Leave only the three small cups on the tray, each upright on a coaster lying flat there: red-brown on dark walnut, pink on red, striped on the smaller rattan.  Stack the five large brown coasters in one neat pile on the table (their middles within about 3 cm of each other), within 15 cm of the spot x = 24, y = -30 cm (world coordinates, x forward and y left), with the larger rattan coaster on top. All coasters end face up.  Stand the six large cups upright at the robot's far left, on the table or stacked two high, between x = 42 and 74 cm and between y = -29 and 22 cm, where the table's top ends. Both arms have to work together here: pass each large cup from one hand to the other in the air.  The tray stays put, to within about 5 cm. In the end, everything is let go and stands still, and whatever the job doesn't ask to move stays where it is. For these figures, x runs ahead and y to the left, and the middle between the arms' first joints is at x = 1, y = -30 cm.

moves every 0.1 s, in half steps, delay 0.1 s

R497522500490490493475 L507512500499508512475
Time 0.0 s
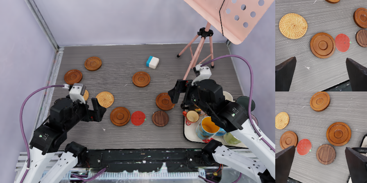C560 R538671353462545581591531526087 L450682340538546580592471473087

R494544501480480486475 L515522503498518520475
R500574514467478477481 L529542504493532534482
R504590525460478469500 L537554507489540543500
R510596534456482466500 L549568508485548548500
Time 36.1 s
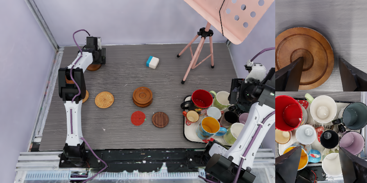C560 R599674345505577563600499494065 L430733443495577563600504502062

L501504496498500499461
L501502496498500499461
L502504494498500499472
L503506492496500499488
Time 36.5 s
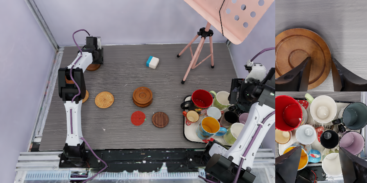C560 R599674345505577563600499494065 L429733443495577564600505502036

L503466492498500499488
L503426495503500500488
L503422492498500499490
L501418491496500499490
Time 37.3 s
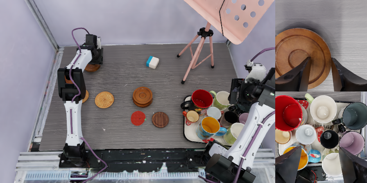C560 R599674345505577563600499494065 L429731439496582557600504501036

L501432526517498500490
L501430526517498500490
L502434528520498500490
L501440523517498500490
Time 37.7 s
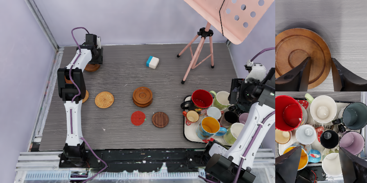C560 R599674345505577563600499494065 L430730439496582557600504501036

L500450517513498499490
L498460516512498501490
L499476512507500500490
L498496503
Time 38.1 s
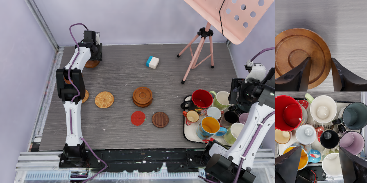C560 R599674345505577563600499494065 L430723442496578562600504502036

L497508500
L498510499
L498510499
L498510499
L498510499
L501510498
L500510500
L500510500
L498510499
L519482494507506500490
L540452489514512500490
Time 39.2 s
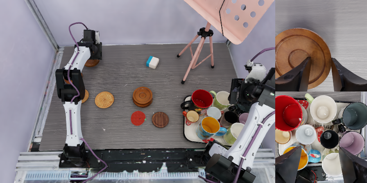C560 R599674345505577563600499494065 L430721442496578563600503502036

L572442458514520500490
L603428431514530500490
L631434407510536500490
L643450393506540499490
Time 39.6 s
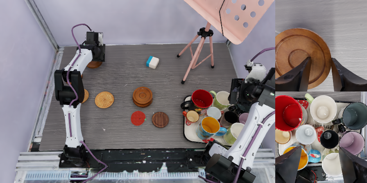C560 R599674345505577563600499494065 L438717435500576565600504495036

L639478385500540500490
L629502381494538501490
L619514386492536501490
L612514395494534501490
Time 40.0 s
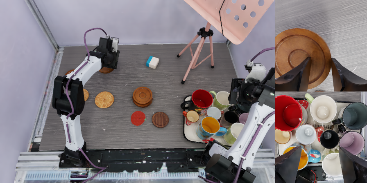C560 R599674345505577563600499494065 L459712418513575565597504476036

L603512404497532500490
L598512408497530500490
L590514412498528499490
L584516417498524499490
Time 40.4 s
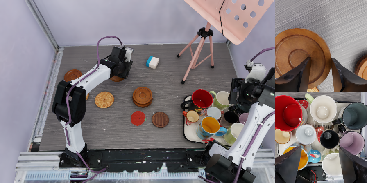C560 R599674345505577563600499494065 L476713404522576561592504461036

L576520421498522499490
L571520425497520500490
L568522428497518500490
L564522428497516500490
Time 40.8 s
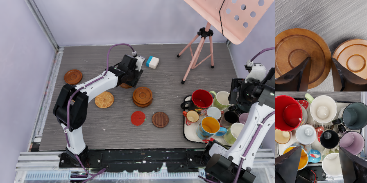C560 R599674345505577563600499494065 L489715393530576557586504448036

L562522427497516500490
L562522427497516500490
L563518429498516499490
L563518432498516499490
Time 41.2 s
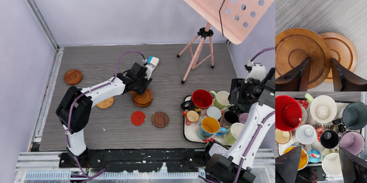C560 R599674345505577563600499494065 L500718383536577553579504439036

L551524443498512499490
L537530455500510500490
L510544468498504503490
L492554477493500507490
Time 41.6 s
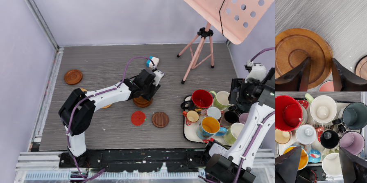C560 R599674345505577563600499494065 L510718376543575550574503432036

L486548482493498507490
L488540486493498507490
L488538486493498507490
L488538486493498507490
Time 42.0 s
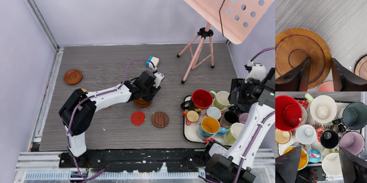C560 R599674345505577563600499494065 L510719375543575550573504432036

L488538486493498507490
L488538486493498507490
L489536487493498507490
L491528491495498507490
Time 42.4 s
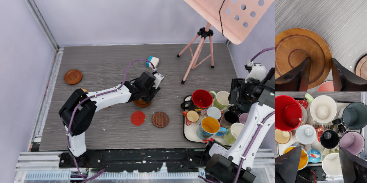C560 R599674345505577563600499494065 L509721374542576549574503432036

L496518495
L498508496
hold
hold
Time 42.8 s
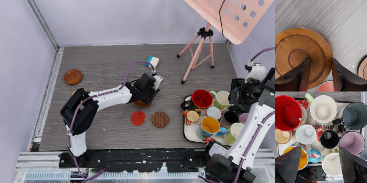C560 R599674345505577563600499494065 L508724374540578549574504433036

hold
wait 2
L500500500500500500527
L500500500500500500527
L500500500500500500523
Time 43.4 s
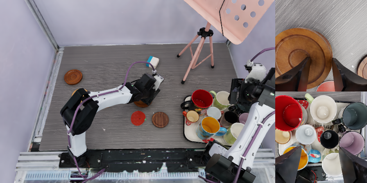C560 R599674345505577563600499494065 L508724374540578549574504433050

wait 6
L505494503
L510486507
L509466509
L510442510
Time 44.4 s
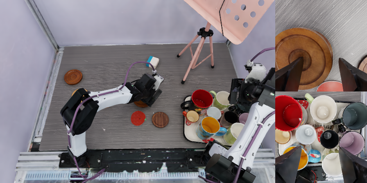C560 R599674345505577563600499494065 L508724374539578549574504433062

L474436516496496499500
L434440517490492503500
L384456528487484505500
L353456545488476503500
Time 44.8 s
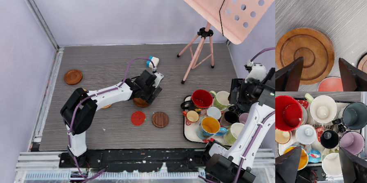C560 R599674345505577563600499494065 L505721375536581547576504435062

L339458550490474500500
L336472540488476503500
L337486531485480507500
L341492527484482506500
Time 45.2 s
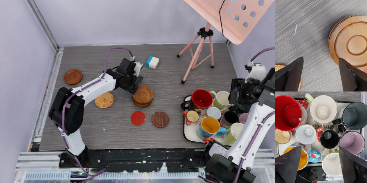C560 R599674345505577563600499494065 L481717386525583549587503451062

L341490527484482506500
L343484528485480504500
L346478530487480505500
L352474539488478503500
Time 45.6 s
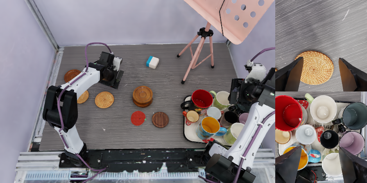C560 R599674345505577563600499494065 L455718391514588545594503466062

L354478543488478503500
L353490537483478503500
L354496533480478503500
L356492533482478502500
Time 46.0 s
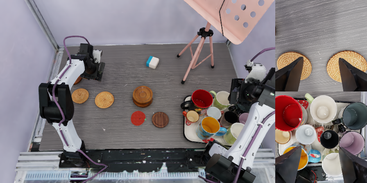C560 R599674345505577563600499494065 L430716400504590543598504483062

L371488536486480500500
L385488534488482499500
L414486534496488499500
L438484535500492500500
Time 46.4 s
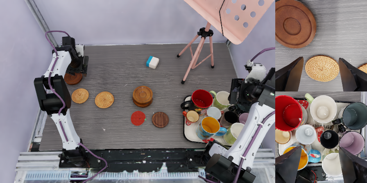C560 R599674345505577563600499494065 L409716408496592539600505498062

L469486520
L484486508
L494488498
L495488497
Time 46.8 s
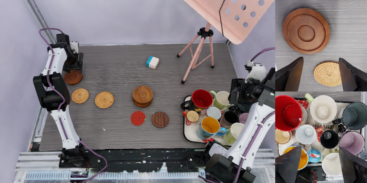C560 R599674345505577563600499494065 L404715412495592539600505501062

L497488498
L496488499
L496490499
L498496499
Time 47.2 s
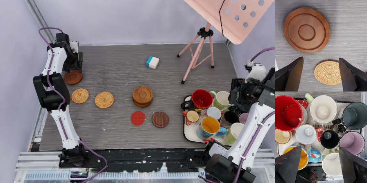C560 R599674345505577563600499494065 L404714412495592539600505501062

hold
hold
hold
hold
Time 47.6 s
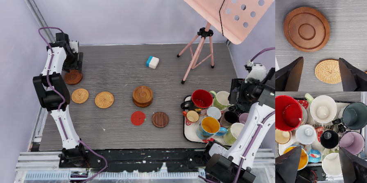C560 R599674345505577563600499494065 L404714411496592538600505499062

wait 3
L497512522507500500500
L493526541514500500500
L491554550516500502500
L488580551513500502500
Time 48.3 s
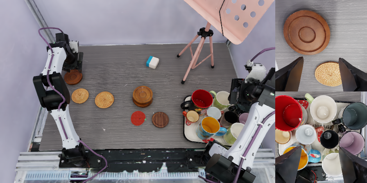C560 R599674345505577563600499494065 L403715414496591541600505500062

L492594531504500501500
L496600517497500500500
L501584496493500500500
L503566482491500499500
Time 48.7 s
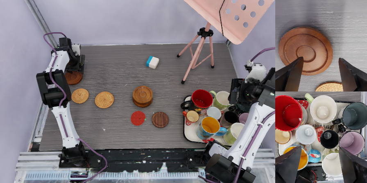C560 R599674345505577563600499494065 L402728418496591542600505500062

L503540482493500500500
L501524488
L500518493
L500518493
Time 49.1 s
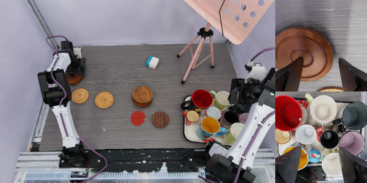C560 R599674345505577563600499494065 L403732417496592539600504500062

L500518493
L500518493
L500516493
L500514493
L501506496
L500504497
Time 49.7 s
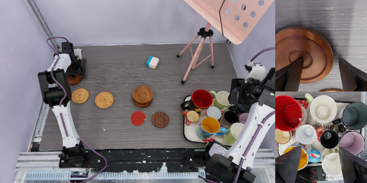C560 R599674345505577563600499494065 L403734417496592539600504499062

L500504497
L500504497
L501504496
L501504496
L501504496
L501504496
L501504496
L501504496
L501504496
L501504496498500499461
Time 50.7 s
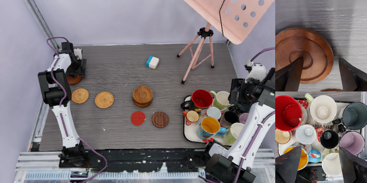C560 R599674345505577563600499494065 L403734417496592539600504499062

L501502496498500499461
L506504495498500496472
L509504491498500496487
L509472491498500496487
